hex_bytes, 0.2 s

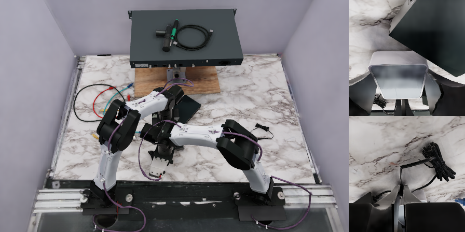R -37 944 351, -12 99 -5, -97 -10 23, 7. L -36 951 454, 0 100 6, 100 0 3, 70. Camera 965, 0 87 49, 100 0 0

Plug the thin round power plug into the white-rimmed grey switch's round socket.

7D37EE7ED800814858FFF8057F9800800800800583
